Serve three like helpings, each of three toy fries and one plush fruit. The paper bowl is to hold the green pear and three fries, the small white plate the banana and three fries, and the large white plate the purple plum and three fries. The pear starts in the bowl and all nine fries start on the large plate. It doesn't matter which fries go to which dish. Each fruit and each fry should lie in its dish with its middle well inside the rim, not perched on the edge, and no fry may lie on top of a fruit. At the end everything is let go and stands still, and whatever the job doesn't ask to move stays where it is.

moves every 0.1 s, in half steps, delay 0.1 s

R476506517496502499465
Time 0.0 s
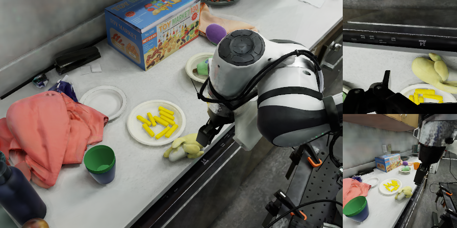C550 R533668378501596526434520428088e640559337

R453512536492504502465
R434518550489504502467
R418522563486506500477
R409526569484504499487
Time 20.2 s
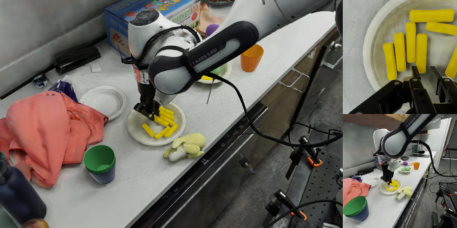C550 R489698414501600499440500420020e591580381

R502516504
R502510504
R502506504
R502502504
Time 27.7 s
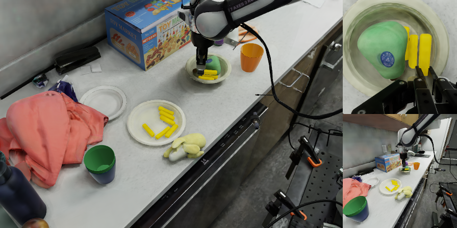C550 R529690455501600497488497401011e610572387

R514520505
R513518506
R510514507
R508508506506500502490
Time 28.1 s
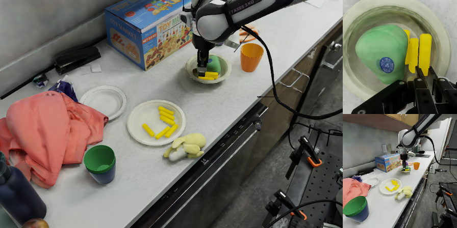C550 R529692455501600497488497401011e610572387

R508504506506500502490
R508502506506500502490
R508502506506500502490
R509502504
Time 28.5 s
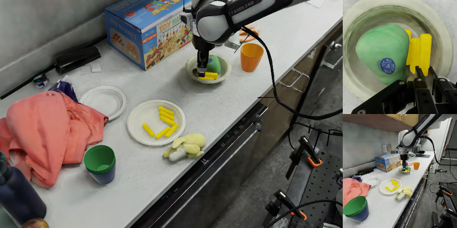C550 R529693455500600498488498401011e610573387

R509500501
R507496500
R506492499
R504492498
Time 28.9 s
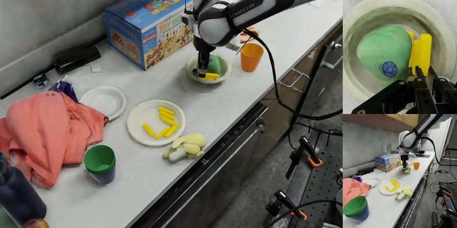C550 R530694456500600499488499401011e610572387

R504492498
R501496498
hold
hold
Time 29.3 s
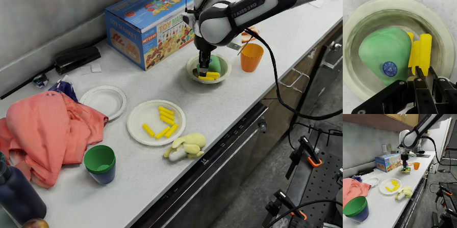C550 R530693456500600500488500401011e611572386

hold
hold
R498502499500502500514
R498502499500502500507
R498502499500502500507
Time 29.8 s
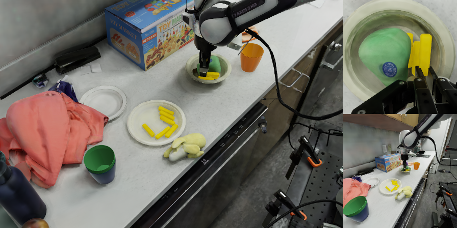C550 R531693456500600500488500401014e611572386

hold
hold
hold
hold
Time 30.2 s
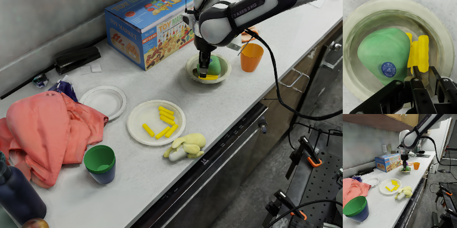C550 R530693455500600500488500401017e611572386

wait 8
R499484502
R499466502
R490456490500504500500
R483448479498508499500
R467460453497516498500
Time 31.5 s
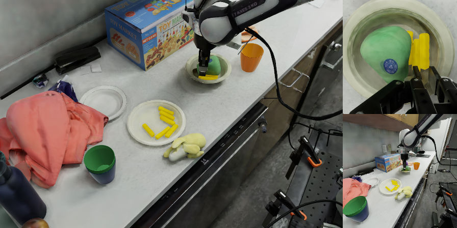C550 R530691456499600501487501401017e611571385

R453472431496522499500
R443484417496526499500
R459490433494520498500
R462494432494522498536
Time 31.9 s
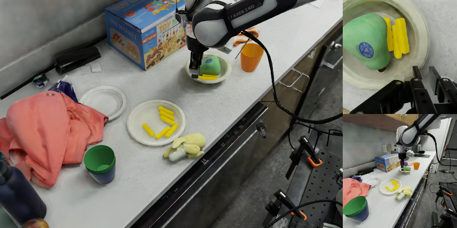C550 R522688448499600502477502403017e609570382

R464498432494526498536
R456502423494530498533
R465502435494522498524
R462504432496522499515
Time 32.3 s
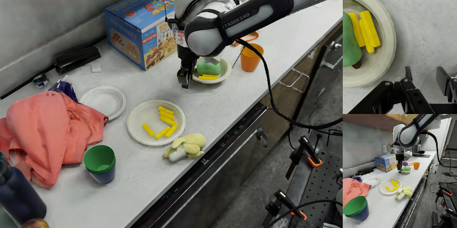C550 R515688439499600501465501406043e607570380

R457506432497524498506
R452508428497528498500
R459508440497522498500
R462508450497516498500
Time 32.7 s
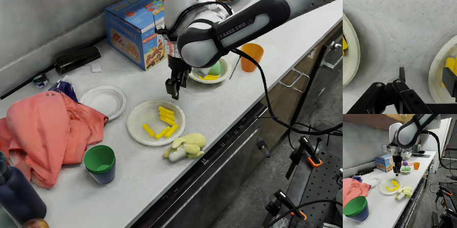C550 R509689429499600501454501411053e605570378

R466508462497510498500
R467508467497508498500
R469506471498506499500
R468504476497506501500
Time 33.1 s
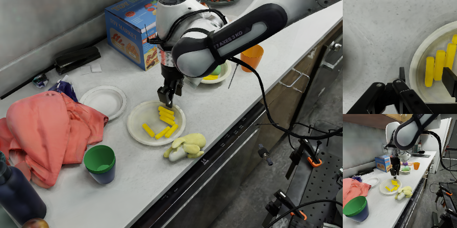C550 R505690422500600501449501414053e603571376

R472504481
R474502485
R475504487
R473504486498502499500
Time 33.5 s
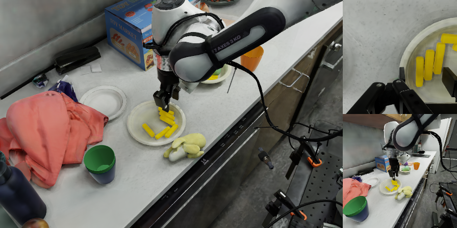C550 R503690419500600501447500415053e602571376

R473504486
R476504489
R481502492
R485502497
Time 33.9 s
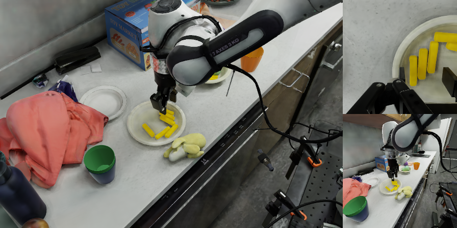C550 R501690417500600501446501416053e601571376

R488500499
R488500499
R490500500
R490500500
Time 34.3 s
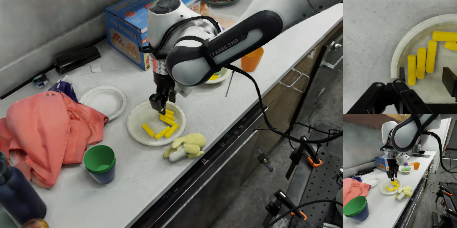C550 R500690417499600501446501416053e600572376

R496502499
hold
hold
R504498501
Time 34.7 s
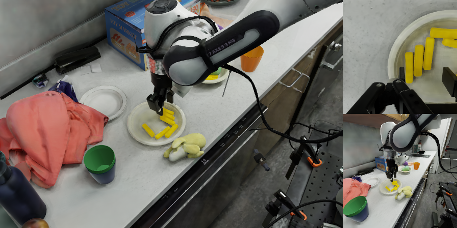C550 R499691417500600500446500416053e599573377

R504498501
hold
hold
hold
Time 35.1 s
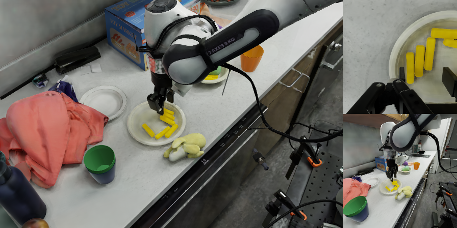C550 R499691417500600500446500416053e599573378

R503516499500502500500
R503530499
R503542499
R502544501
R499540502
R496534502
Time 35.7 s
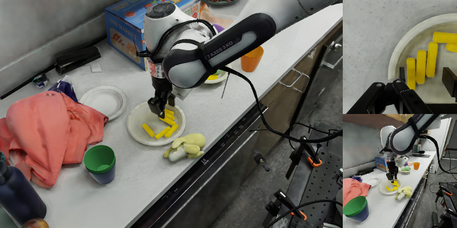C550 R500695416502600499446500416053e598574379

R495524504
R494518501
R493514500
R492512497
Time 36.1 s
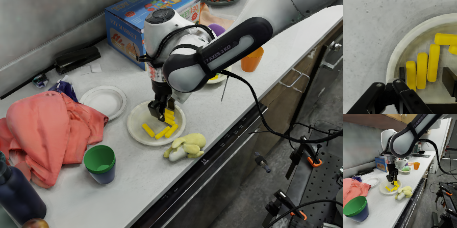C550 R500698416502600499446500416053e597575380

R491514496
R490514493
R488516489
R488512492
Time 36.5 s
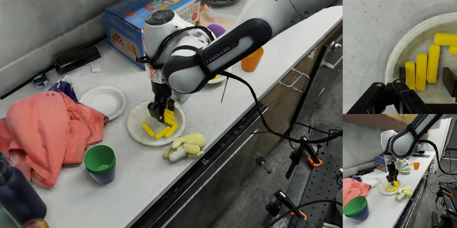C550 R499699416502600499446500416053e597576380

R492510494
R492508497
R493506500
R493506500
R493506500
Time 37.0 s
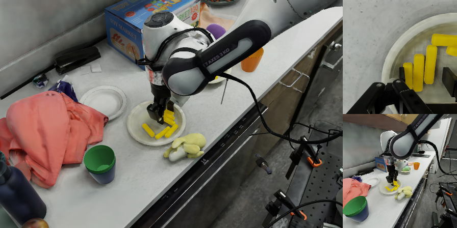C550 R499700415502600499446500416053e596576380

R496506499
R500506500
R503504499
R503502502
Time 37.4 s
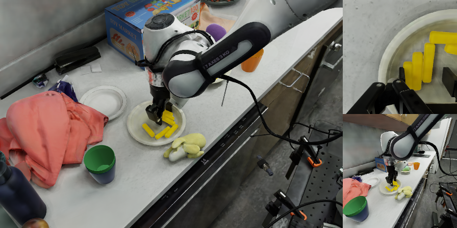C550 R498701415500600500445500416053e596576380

hold
R502496501
R502496501
R501496498
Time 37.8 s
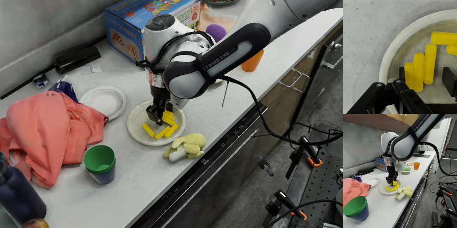C550 R498701415500600500445500416053e596576380

R501496498
R501496498
R503496499
R503496499
R502496501500500500460
R503496499500500500460
R503498499500500500460
R503498499500500500460
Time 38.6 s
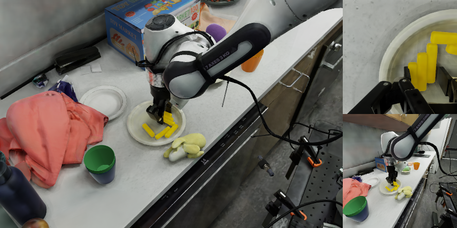C550 R498701415500600500445500416033e596576380

R503500499498500499467
R503500499498500499467
R503500499498500499467
hold
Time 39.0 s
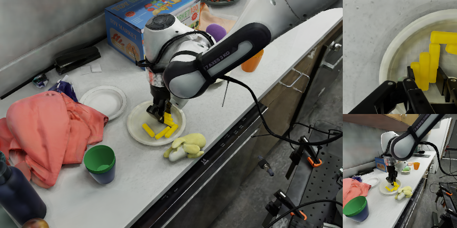C550 R498701415500600500445500416032e596576379

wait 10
R498482499
R498464499
R483454503501502503490
R468448507501506506490
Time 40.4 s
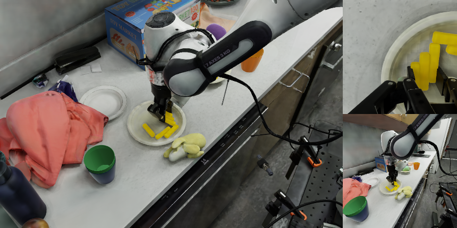C550 R499699415501600499445500417032e596575379

R441460515502514508490
R419474522502520511490
R403486528501526513490
R415502522500520510490
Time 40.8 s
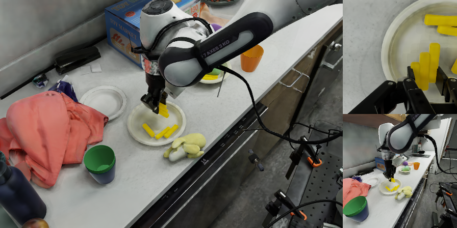C550 R493691418496600501441499420032e597575378

R408512524499522509490
R400518529500524510490
R390516533502528511490
R405516529502522508490
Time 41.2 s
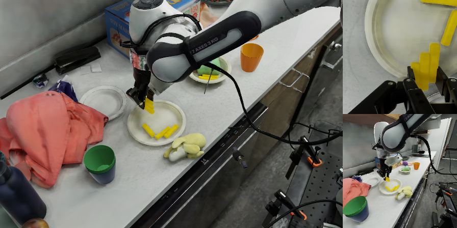C550 R482689420491600501433495426032e592579381

R401516531503524509490
R396514535503526509490
R388512539505528511490
R406514535504522508490
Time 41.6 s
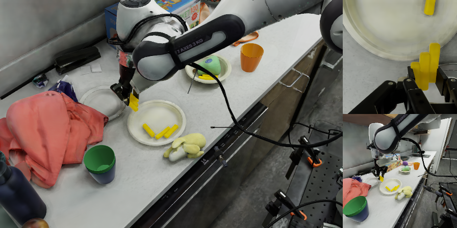C550 R469689424485599503424490435032e586586383

R403518535504522508490
R398520539505524511490
R392518540505526511490
R406520535506522509490
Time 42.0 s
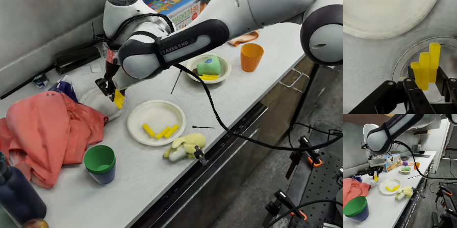C550 R458689428480598504419486443032e579594384

R414526530505520506490
R424530530507518505490
R430532527507516505490
R441530525507512505490
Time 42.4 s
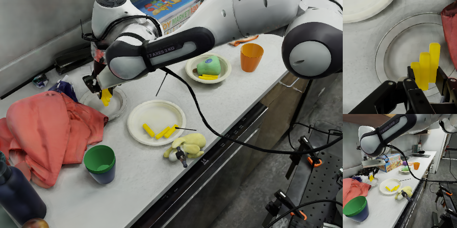C550 R450690430478597506415484449032e574601385

R455534520508508503490
R464534517507506500490
R473534515507504500490
R474534513507504500490
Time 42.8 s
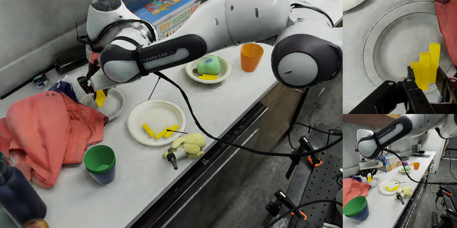C550 R446693432477597506414483451032e571607385

R477534513507504500490
R477534513507504500490
R478532511507504500490
R479526510507504500490
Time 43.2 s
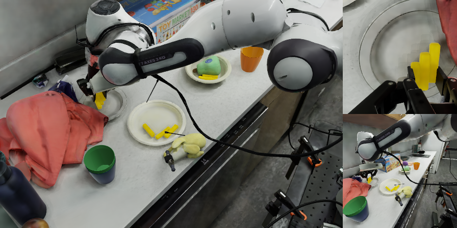C550 R445696432477597506414483452032e570610385

R480520511507504500490
R482516509507504500490
R483514510507504500490
R484514509508504498490
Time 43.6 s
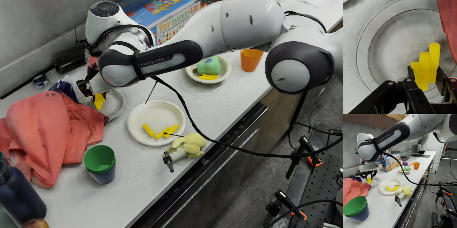C550 R444697433477597506414483452032e569612385

R487514505507502500490
R489510505
R492504504
R497498505
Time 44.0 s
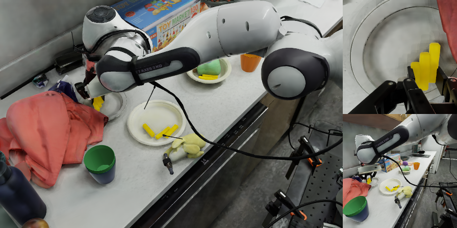C550 R442699433478597509413485452032e568614384

R499496504
R502496501
hold
hold
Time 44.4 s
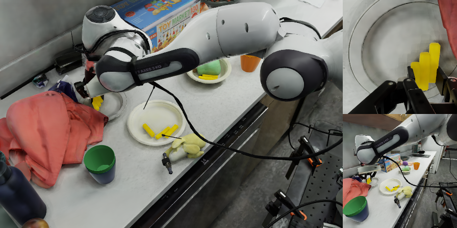C550 R442698434477597510413485452032e568615384

hold
R503500499500500500514
R503500499500500500509
R503500499500500500509
hold
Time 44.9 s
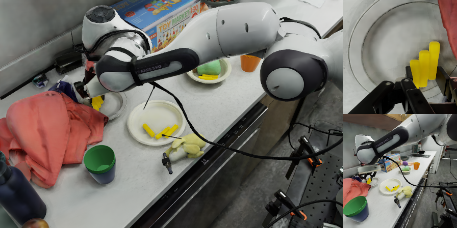C550 R442698434477597510413485452041e568615384

hold
hold
hold
hold
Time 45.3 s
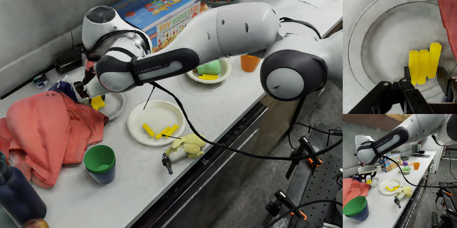C550 R442699434477597510413484452041e568615384

hold
hold
R503496499
R501496498
R501496498
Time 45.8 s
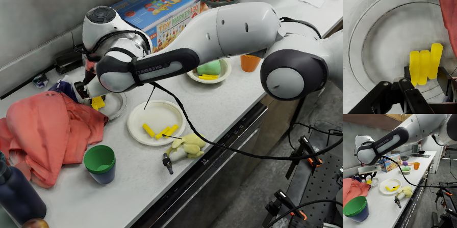C550 R442699434477597510413484452041e568615385

hold
hold
hold
hold
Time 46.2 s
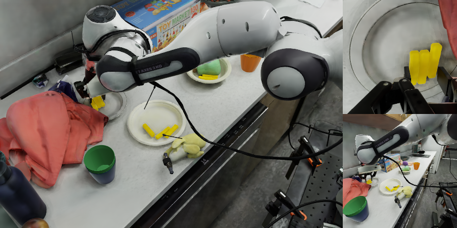C550 R442698434477597510413485452041e568614384

hold
R504484498
R508466496
R522456503
R536452508497500498500
R560462522496502495500
R577472533495502494500
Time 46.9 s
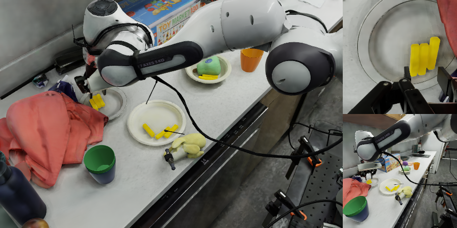C550 R444693435477597511413485453041e570609385

R589482537493502493500
R572488525493500495500
R570490522492498497540
R570492522492498497540
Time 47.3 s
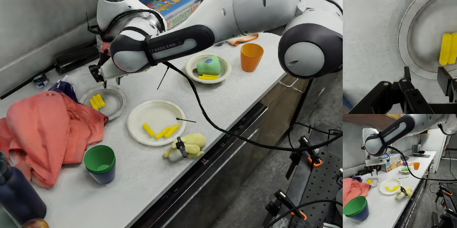C550 R456690443481598512411488456042e576602387

R575492525491498499540
R560492519493498500535
R562490523493498500526
R563490524493498500517
